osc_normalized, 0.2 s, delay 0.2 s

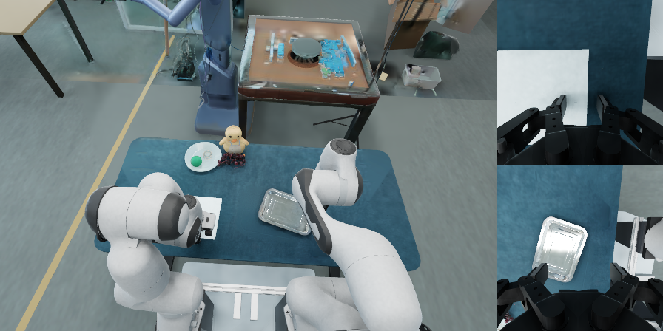R 332 -251 324, 2 -1 -100, -100 -1 -2, 85. L 288 217 19, -1 0 -100, -100 8 1, 43. Camera -128 0 1212, 56 0 -83, 3 -100 2

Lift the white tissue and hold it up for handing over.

[0.000, 0.000, 0.000, 0.000, 0.000, 0.000, -1.00, 0.008, -0.001, 0.002, 0.000, 0.000, 0.000, 1.00]
